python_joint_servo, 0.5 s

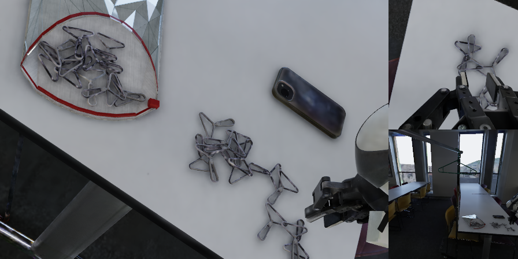R joints -39 31 -1 -112 3 143 -24, 467 -401 72, 0 1 -100, 32 95 1, 31. Camera 302 210 696, 38 -52 -76, -22 -85 47
arm.servo_j([-0.687, 0.542, -0.023, -1.961, 0.050, 2.498, -0.423])
arm.gripper.move(0.031)

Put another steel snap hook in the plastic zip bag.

arm.servo_j([-0.710, 0.495, -0.023, -2.112, 0.055, 2.602, -0.453])
